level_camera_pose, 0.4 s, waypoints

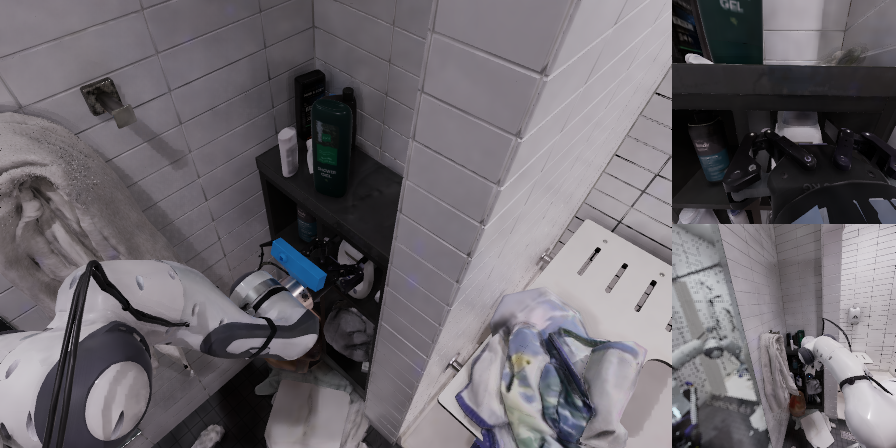R 42 791 600, 69 2 73, 73 -1 -69, 85. Camera 824, 0 76 64, 100 0 0
R510698400569502573573499431085

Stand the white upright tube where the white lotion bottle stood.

R495693389568502573573500432085
